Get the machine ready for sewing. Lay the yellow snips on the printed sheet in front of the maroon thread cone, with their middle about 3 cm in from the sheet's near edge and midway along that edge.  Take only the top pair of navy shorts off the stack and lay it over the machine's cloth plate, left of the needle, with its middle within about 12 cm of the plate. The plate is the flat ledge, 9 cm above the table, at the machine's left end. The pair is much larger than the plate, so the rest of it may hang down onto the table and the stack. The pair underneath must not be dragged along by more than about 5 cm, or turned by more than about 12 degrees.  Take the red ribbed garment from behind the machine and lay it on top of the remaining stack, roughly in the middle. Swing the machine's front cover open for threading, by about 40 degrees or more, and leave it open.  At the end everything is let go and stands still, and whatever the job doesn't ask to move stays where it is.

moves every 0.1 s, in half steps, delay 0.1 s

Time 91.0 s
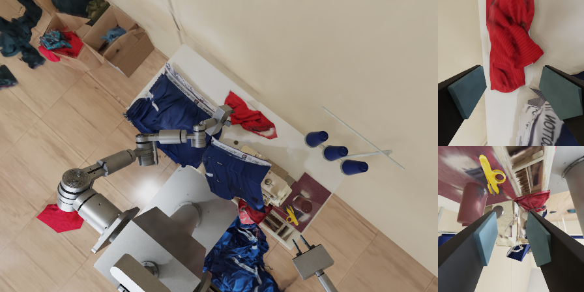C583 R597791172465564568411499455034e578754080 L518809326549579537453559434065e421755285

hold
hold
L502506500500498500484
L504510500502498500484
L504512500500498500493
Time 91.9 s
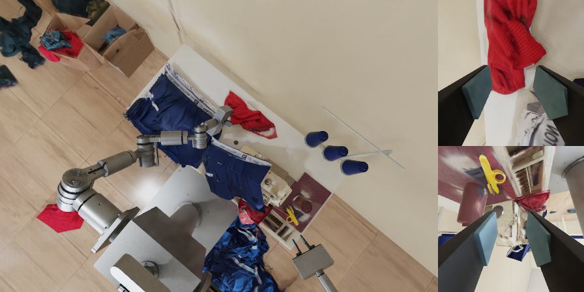C583 R597791172465564568411499455034e578754080 L519812327548578539455560434050e422756284

L502508500
L504508500500496500500
L502506500
L502504500
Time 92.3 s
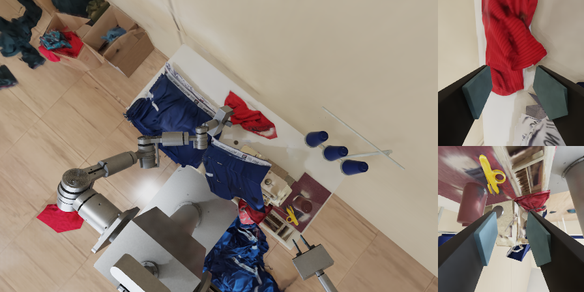C583 R597791172465564568411499455034e578754080 L519814327548579540456560433050e423756283

L502504500
L502506500500498498500
L502506500
L500506500
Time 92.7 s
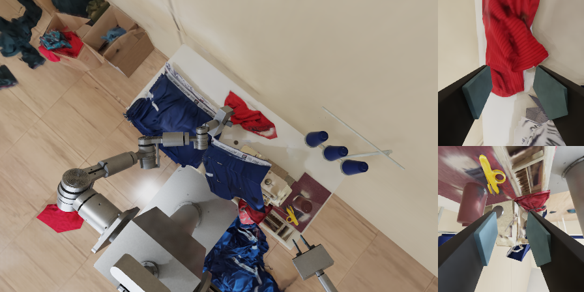C583 R597791172465564568411499455034e578754080 L520815327548578540457561433050e423756282

L500504500
L502504500500498500500
L502504500
L502504500
